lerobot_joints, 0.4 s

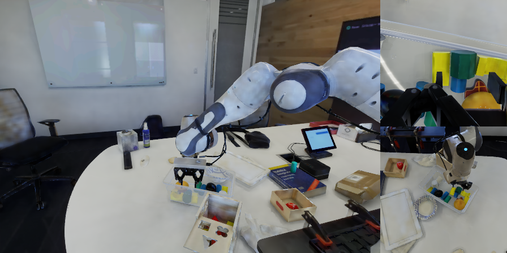R joints 38 62 -7 -79 15 137 44, 586 376 81, -9 3 -100, 38 92 -1, 61. Camera -149 614 669, 89 -29 -34, -30 -95 2
{"j1.pos": 37.5, "j2.pos": 62.1, "j3.pos": -7.4, "j4.pos": -79.2, "j5.pos": 14.8, "j6.pos": 137.4, "j7.pos": 43.9, "grip.pos": 68}

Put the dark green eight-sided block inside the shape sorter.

{"j1.pos": 37.8, "j2.pos": 64.8, "j3.pos": -7.5, "j4.pos": -77.6, "j5.pos": 14.9, "j6.pos": 138.1, "j7.pos": 44.8, "grip.pos": 67}
